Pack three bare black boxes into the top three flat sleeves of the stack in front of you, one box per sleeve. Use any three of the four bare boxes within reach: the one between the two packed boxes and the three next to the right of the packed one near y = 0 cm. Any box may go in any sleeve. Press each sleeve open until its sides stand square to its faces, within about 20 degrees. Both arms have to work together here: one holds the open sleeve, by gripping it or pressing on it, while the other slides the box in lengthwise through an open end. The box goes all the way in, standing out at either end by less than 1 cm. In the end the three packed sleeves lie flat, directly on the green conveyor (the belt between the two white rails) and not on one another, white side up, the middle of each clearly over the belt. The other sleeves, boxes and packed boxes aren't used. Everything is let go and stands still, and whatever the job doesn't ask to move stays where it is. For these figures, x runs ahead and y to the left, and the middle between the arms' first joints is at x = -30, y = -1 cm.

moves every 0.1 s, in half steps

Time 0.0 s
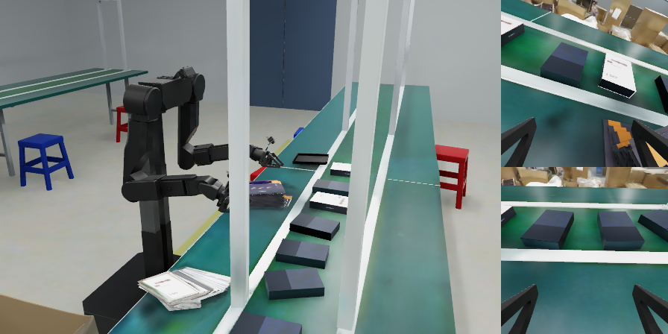C520 R496681635587538469467499405099e380676664 L537678743588536470479473406099e424677784

R527500511499502504500 L497496492495504508460
R554504519498506511500 L495490481488508515460
R579496535500506511500 L495478481486506514460
R553504536503502508500 L505472490491502505460
R548510532503502509500 L506472487489504506460e524500508
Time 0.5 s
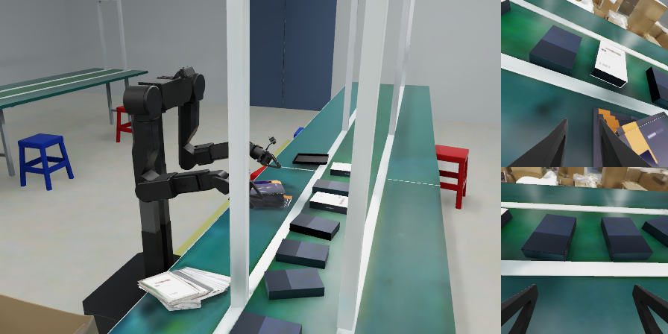C520 R507678638584541465464495407099e392677666 L535679741582545463478466409032e425678784

R552518526501506515500 L500480481486506514468e527498509
R578506538502506512500 L499476479490508512487
R556502537503500508500e559494498 L503472480491506503500
R550514531501500508500e553492487 L503474478489506504500
R552524520495504517500 L495482474488510513500
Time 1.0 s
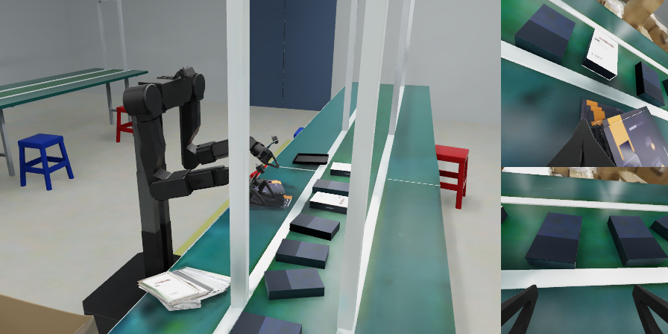C520 R520680643577549460459489409099e408676668 L533678737572553454480453414000e429677785

R570522522498506518500 L499476475486508514500e530498502
R552508526501502508500 L507474483489504506500e527498505
R551518535502500510500e557482494 L502478482493508505500
R553532523499506515500e567476486 L496484476490510512500
R575526526495504517500 L497482475488508513500
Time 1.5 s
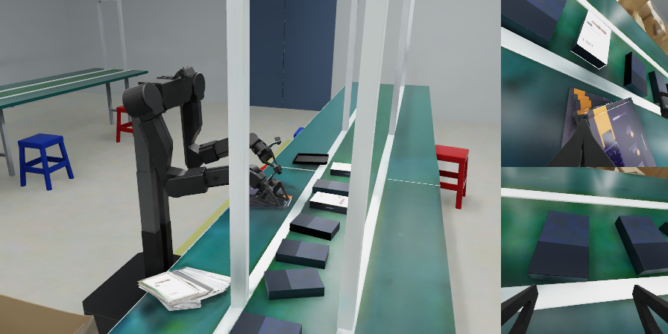C520 R534682645571554454455484412099e425671666 L531676733561557445482443420000e433677784

R549514516498502511500 L505480483489504506500
R547526530502500512500 L503484484490504508500
R553534528499504515500e570464498 L497490480486508516500e523498500
R570532530498506518500e595446498 L501488478485508516500e528498501
R552512526496500512500 L507490489494504506500
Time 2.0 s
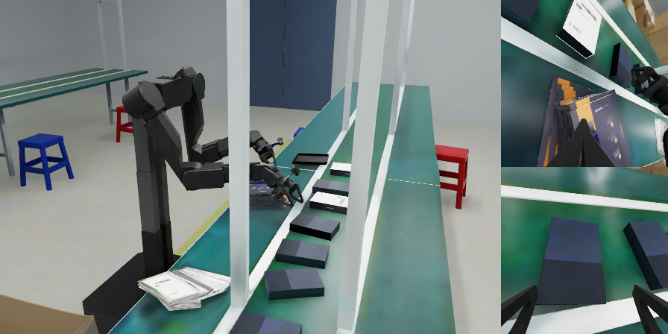C520 R547684648564558450453479415099e441664665 L529674729551558436485433427000e437677783

R537540521502500510500 L504496488493504509500
R529568511502502510500 L498504484488506515500
R531574508501502515500 L502502482488506515500
R522548507502504510500e544464499 L505500490493504511500e524496513
R506528506503504508500e524478491 L502504482486506516500e527494516
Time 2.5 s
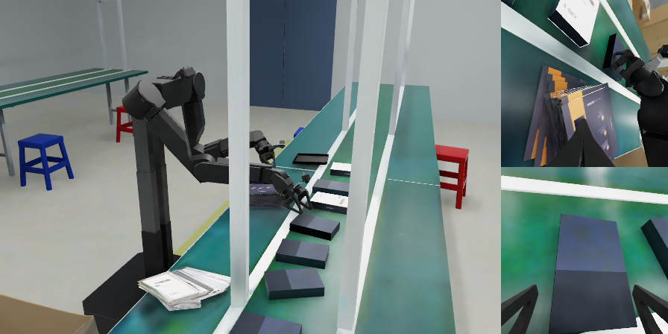C520 R557693650561561450452478415099e452655667 L527675726540557428491425435000e440677783

R498514505496496506500 L496512478485512523500
R496510499 L497518474486512526500
R494508496 L500514477487510522500
R494508494 L501510478487508517500e528492518
R494506494e505494483 L504506488493502511500e525492527
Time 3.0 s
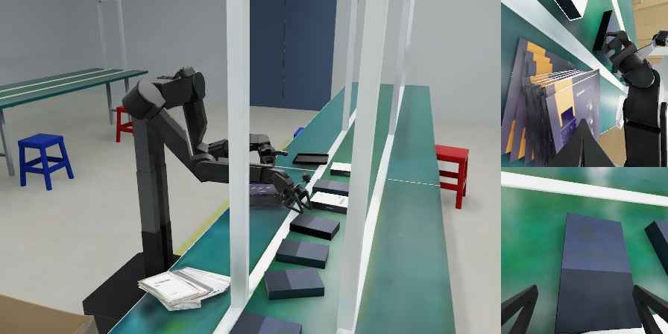C520 R557693651561561450454477415099e453654667 L525677721523552418500416446000e444676785

R496506495e506492481 L503512497500504506500
R501498491494500502500 L502506487493506509500
R502496499 L500508481492506513500e524492513
R501498504 L500506481490506514500e528490520
R499502504 L503508490498508507500
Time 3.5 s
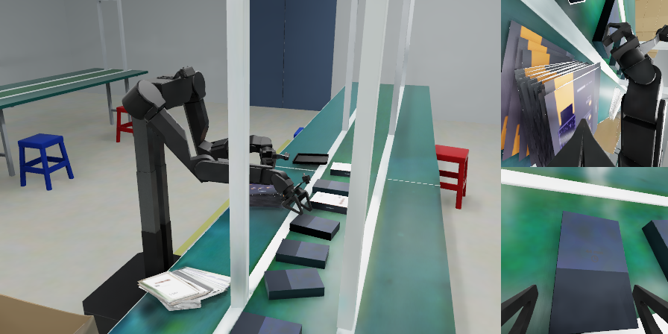C520 R556694650560562449453475415099e454653664 L524680720514550414506413451000e448674790

R500502506 L507506495
R501500504e503494490 L504500492
Re503494490 L502498493
R501498496 L502498493
R497502491 L504498492
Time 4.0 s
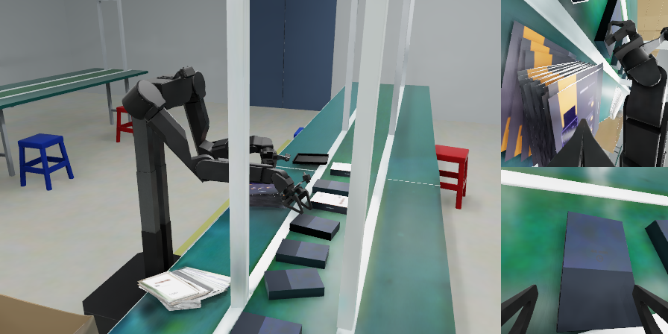C520 R557694652561562450454476415099e455653664 L524680719513550414507414450000e449674790

R495504493 L502498495
R496504495
hold
hold
hold
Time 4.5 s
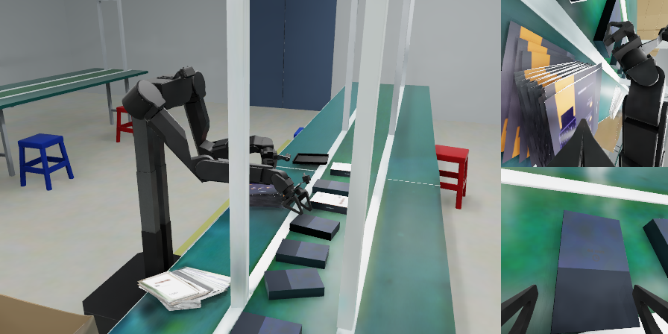C520 R556694650560562449453476415099e454653663 L525680719512550414506413450000e450674790

hold
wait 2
R498520505496498501500 L503526501
R492538507492498503500 L503552503
R485542499496500506500 L499560504
R485526493 L496548506500496506500
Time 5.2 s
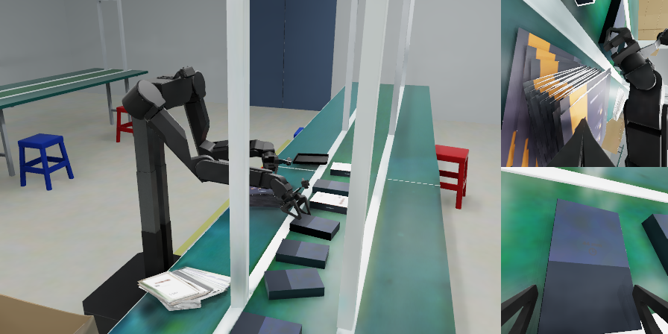C520 R555699648559561447453472416099e454653663 L526686719513550414505413450000e450674790

R484510485 L493528505e496498518
R480508475 L492516503e500496519
R483504470505500496500e479508465 L492512520
R489504481509500495500e483506470 L493508528
R491504486504498494500 L490508538
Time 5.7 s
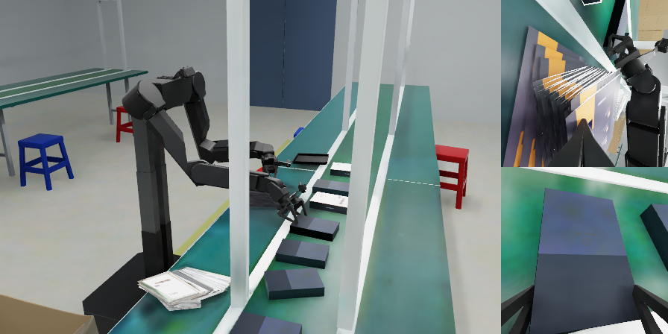C520 R552701644559563450453476415099e450655658 L526688720513549414506413451000e450673794

R488514496509500495500 L489508540
R478524499507500495500 L491510546
R472532493 L492508543e487492541
R466540489 L494492536e495490538
R462548488504504505500 L496478529
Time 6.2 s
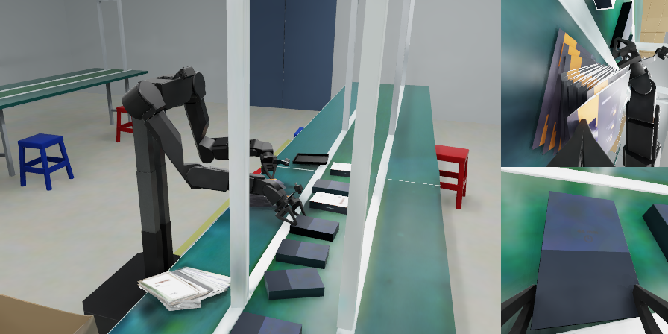C520 R550702644566558452454480413099e446658657 L525688729513550415509414450000e447671801

R464548488505504507494 L493462515492496495500
R464548490503506509494 L494460519483492493500
R464546490507506508500e485508488 L495474534482486496530
R465544491511504507500e480508486 L495480534482484496530
R464544488511500507500 L493484534479484495522e453506506
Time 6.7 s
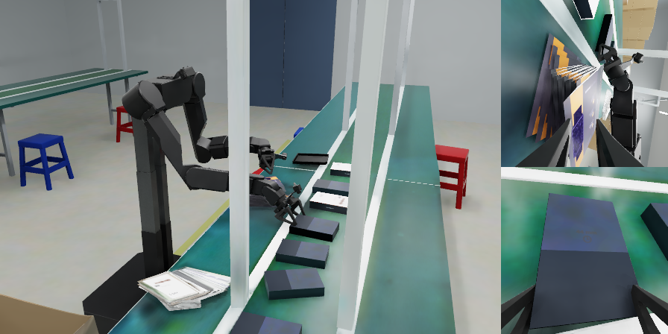C520 R550701643567558454453485413095e445658655 L524681735520537409508407464027e441672803

R464542488515502505500 L494486536479486495505e453504506
R464540488518504502500 L496500529493490498500
R463538486522504501500 L498500513498494501500
R462538484521504499500
R462538484519504500500 L498496501
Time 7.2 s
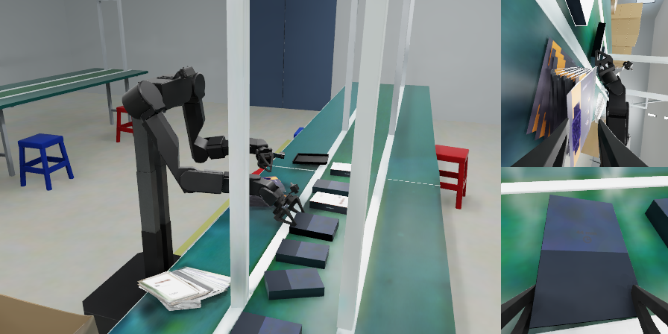C520 R549699642573558463455500411095e440660652 L523680739525532409508405469029e437672805

R462538484522504501493 L498496501
R463536486523504500493 L498496501
R462536484523506498493
R462536482523506498495
R461536480525504497500
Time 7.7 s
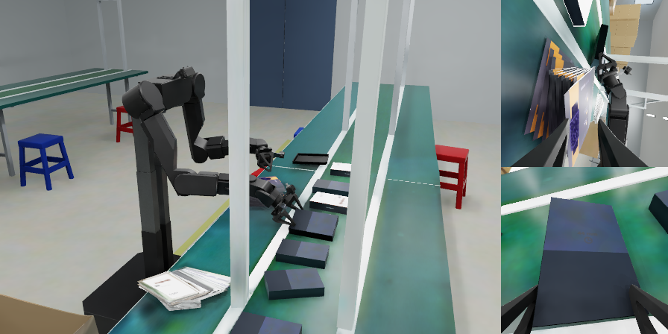C520 R548696641578556472456518412091e435663650 L523680738525531408508405470029e436672804

R460536476526504495500
R461536476526506495490
R461534476526506497490
R460536472528506496494
R459538468530506494500
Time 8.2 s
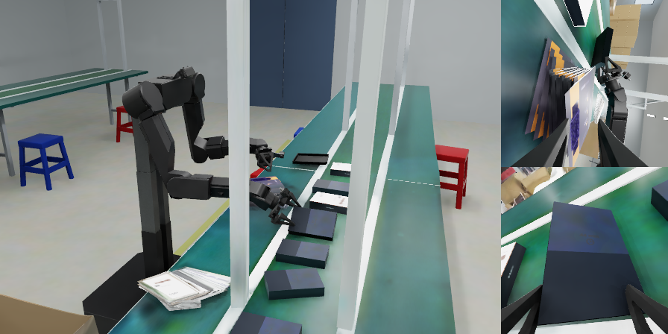C520 R546693637586548487462546420084e428665648 L523680739526531409508405470029e436672804

R461536467530506494493
R461534467530506494493
R462534465531506493493
R461536463533504492500
R463534462536504493492
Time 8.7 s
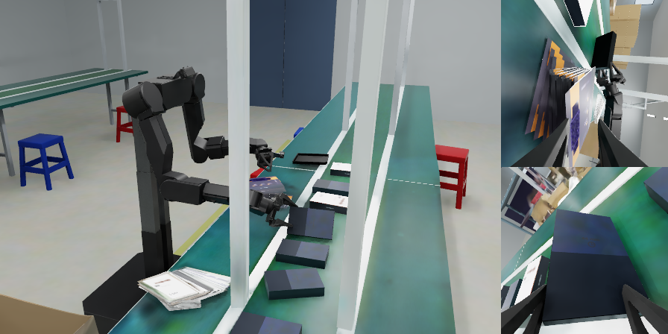C520 R543690632593536500472572436075e422667647 L523680739526531409508405470029e436672804

R465532462536504493493
R467534463533506492495
R469536462533506492500
R472532463525504497500
R473528461512504504500
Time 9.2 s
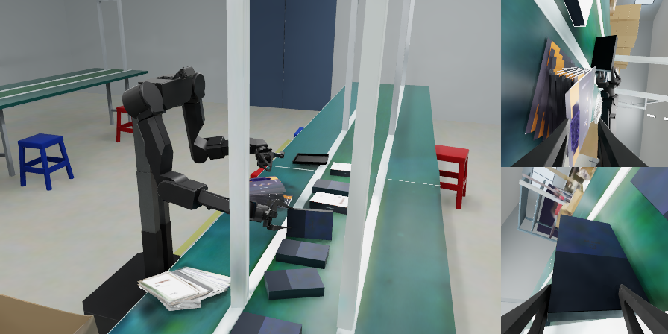C520 R540689626597524508482588456070e420667646 L523680739526531409508405470029e436672804

R475518460492504513500
R476512458476504521500
R488486472468500516500
R506466498465494508500
R510470509479494501500
